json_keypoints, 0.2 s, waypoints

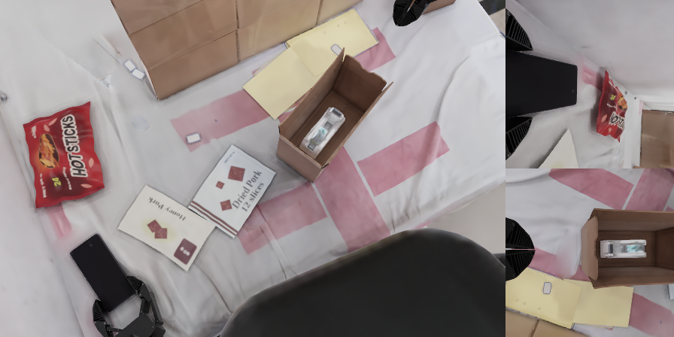R 454 -432 237, -11 24 -97, 91 42 0, 0. L 256 305 11, 92 22 -31, 23 -97 0, 73. Camera 152 29 976, 21 -10 -97, -44 -90 0
{"right": {"points": [466.7, -460.3, 352.6, 444.5, -436.2, 236.7, 462.6, -427.7, 236.7]}, "left": {"points": [145.1, 279.4, 48.8, 266.7, 260.1, 11.1, 245.6, 350.6, 11.3]}}

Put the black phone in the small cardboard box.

{"right": {"points": [467.0, -460.3, 352.7, 444.7, -436.2, 236.9, 462.8, -427.7, 236.9]}, "left": {"points": [173.0, 268.1, 62.9, 295.6, 259.5, 34.6, 275.5, 334.3, 31.1]}}
